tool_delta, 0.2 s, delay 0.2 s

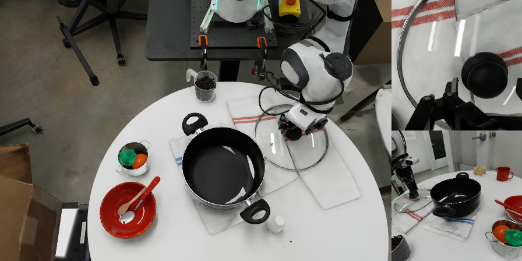R 320 894 443, -1 100 1, 100 1 1, 70. Camera 947, 0 89 45, 100 0 0

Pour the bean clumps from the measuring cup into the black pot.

R512479443501501515468
